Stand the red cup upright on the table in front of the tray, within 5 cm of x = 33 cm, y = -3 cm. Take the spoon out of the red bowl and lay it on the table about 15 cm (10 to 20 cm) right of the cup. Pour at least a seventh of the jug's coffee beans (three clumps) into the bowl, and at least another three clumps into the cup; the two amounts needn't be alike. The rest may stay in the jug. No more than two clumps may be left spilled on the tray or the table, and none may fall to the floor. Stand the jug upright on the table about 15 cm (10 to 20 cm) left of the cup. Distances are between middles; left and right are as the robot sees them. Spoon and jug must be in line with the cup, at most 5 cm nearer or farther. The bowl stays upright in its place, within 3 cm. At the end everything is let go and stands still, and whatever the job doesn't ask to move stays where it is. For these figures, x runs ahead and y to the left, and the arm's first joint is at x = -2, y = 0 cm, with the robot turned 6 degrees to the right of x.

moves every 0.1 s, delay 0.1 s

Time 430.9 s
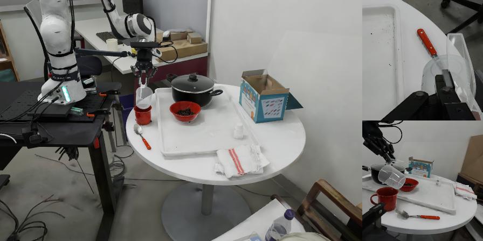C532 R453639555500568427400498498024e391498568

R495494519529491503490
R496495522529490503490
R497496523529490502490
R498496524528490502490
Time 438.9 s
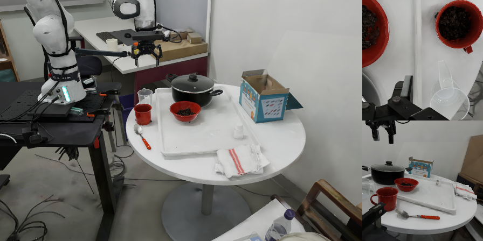C532 R458624569501599489401500488088e361492561

hold
hold
hold
hold
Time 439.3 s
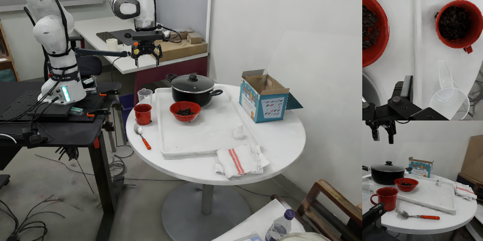C532 R458624569501599489401500488088e361492561

done
